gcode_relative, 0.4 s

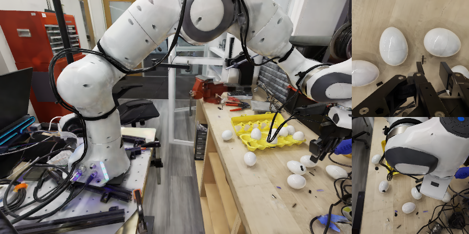R 747 -13 73, 2 3 -100, 94 35 3, 29. Camera 226 -481 478, 2 88 -47, 100 -1 2

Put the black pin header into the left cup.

G91 G1 X1.0 Y-1.3 Z-10.3 A0.0 B-0.1 C0.1 S28.5
